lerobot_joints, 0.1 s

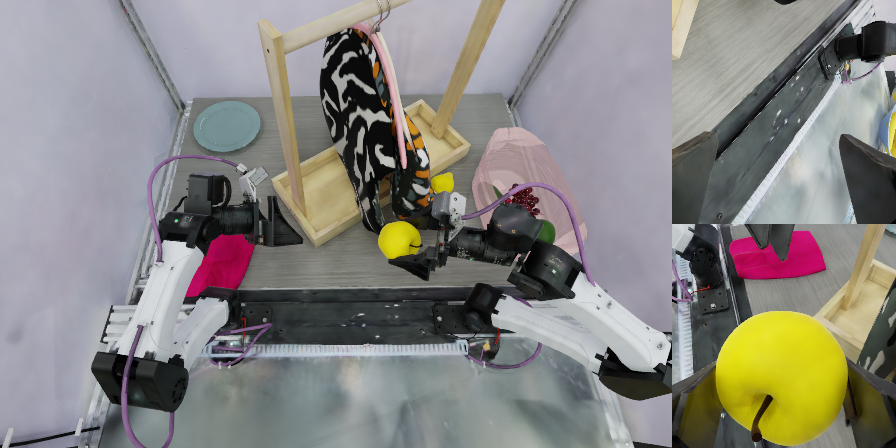R joints 52 27 43 -25 -22 -3, 88 -84 284, 26 95 -16, 97 -26 0, 77. L joints -8 45 44 -49 53 -12, 142 143 205, 27 -85 -46, -41 -53 74, 85. Camera -193 33 902, 46 1 -89, 0 -100 -1
{"right_j1.pos": 52.0, "right_j2.pos": 27.0, "right_j3.pos": 42.6, "right_j4.pos": -25.2, "right_j5.pos": -22.1, "right_j6.pos": -3.3, "right_grip.pos": 89, "left_j1.pos": -7.7, "left_j2.pos": 45.4, "left_j3.pos": 44.4, "left_j4.pos": -49.3, "left_j5.pos": 53.3, "left_j6.pos": -12.2, "left_grip.pos": 99}

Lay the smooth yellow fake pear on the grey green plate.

{"right_j1.pos": 56.9, "right_j2.pos": 32.1, "right_j3.pos": 34.5, "right_j4.pos": -4.4, "right_j5.pos": -21.1, "right_j6.pos": -4.6, "right_grip.pos": 42, "left_j1.pos": -10.7, "left_j2.pos": 41.9, "left_j3.pos": 42.6, "left_j4.pos": -44.2, "left_j5.pos": 59.7, "left_j6.pos": -22.3, "left_grip.pos": 100}
